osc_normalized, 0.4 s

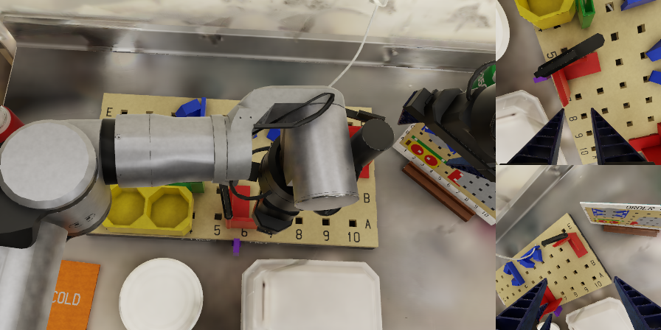R 426 -253 240, 33 11 -94, -51 -82 -28, 92. L 350 -36 122, 5 16 -99, 97 -24 1, 38. Camera 149 13 857, 34 -2 -94, 5 -100 3

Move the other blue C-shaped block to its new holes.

[0.000, 0.000, 0.000, 0.000, 0.000, 0.000, -0.79, 0.230, -0.017, -0.041, -0.073, -0.042, -0.766, 0.27]
